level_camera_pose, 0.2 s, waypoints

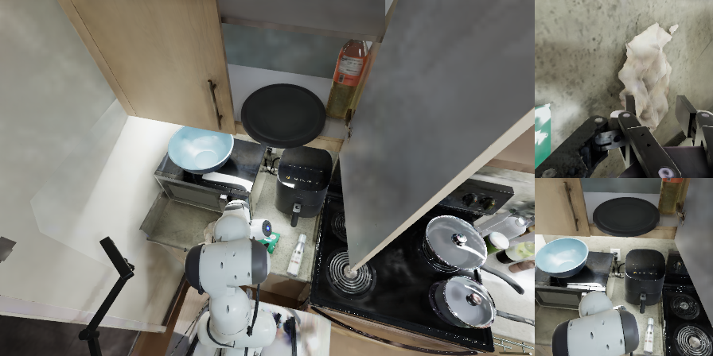R -229 1262 473, -67 72 19, -69 -69 20, 42. Camera 1320, 0 84 54, 100 0 0
R443816368433572519431431520042

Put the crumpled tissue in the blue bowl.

R444818373432572517431430517042
